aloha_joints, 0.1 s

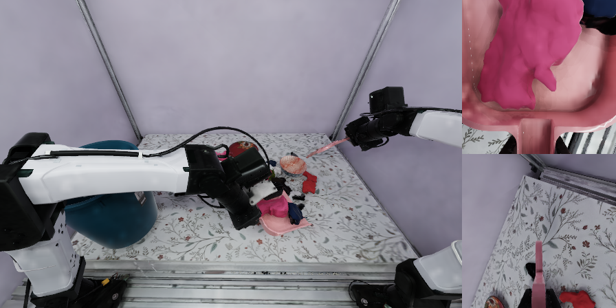R joints -1 90 72 -28 6 63, 440 -422 213, 71 -12 -69, -66 -45 -60, 7. L joints -70 110 93 -48 2 -2, 155 -38 147, 12 -41 -91, -93 -36 3, 25. Camera -92 8 579, 77 2 -64, 2 -100 -1
[-1.215, 1.928, 1.628, -0.843, 0.035, -0.035, 0.27, -0.022, 1.564, 1.265, -0.486, 0.112, 1.095, 0.08]

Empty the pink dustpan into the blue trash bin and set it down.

[-1.191, 1.825, 1.628, -0.826, 0.037, -0.066, 0.00, -0.023, 1.621, 1.224, -0.280, 0.199, 1.244, 0.00]
